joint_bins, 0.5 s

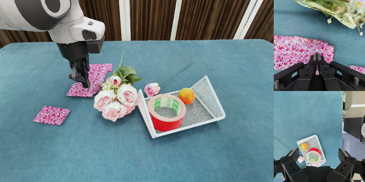R joints 1 -41 -1 -153 1 113 45, 333 -248 314, 2 2 -100, -100 2 -2, 85. L joints -4 19 -3 -139 2 157 33, 482 184 34, -1 -1 -100, -100 -5 1, 1. Camera 125 1 352, 71 3 -70, 4 -100 0

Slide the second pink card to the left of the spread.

128 128 128 128 128 128 128 255 129 130 127 130 127 128 129 0
